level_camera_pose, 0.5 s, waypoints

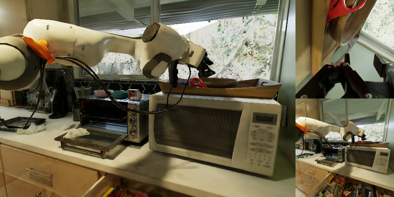R 272 3 733, 77 33 55, -3 -84 54, 46. Camera 431, 0 18 98, 100 0 0
R568501433577533555497416554046

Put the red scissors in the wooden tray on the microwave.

R554492425576536554500417556062
